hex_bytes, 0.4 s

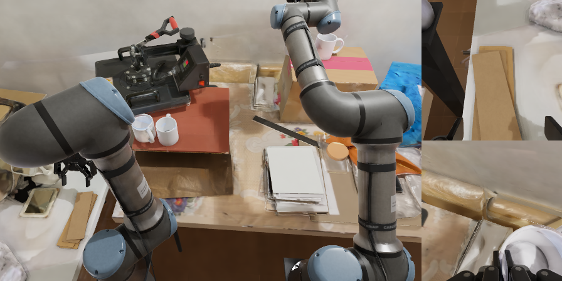R 333 627 1080, -14 90 42, 96 2 28, 9. L -507 893 503, -5 76 -65, -100 0 6, 87. Camera 968, 0 78 63, 100 0 0

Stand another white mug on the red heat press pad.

83070D6387FE8037FEFEF80080080080080080000C
